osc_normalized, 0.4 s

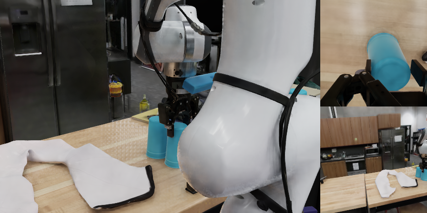R 283 419 100, 0 0 -100, -100 0 0, 63. Camera -419 -231 488, 66 68 -31, 72 -69 0

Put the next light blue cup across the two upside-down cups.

[0.001, -0.008, 0.140, 0.000, 0.000, 0.000, -0.99]
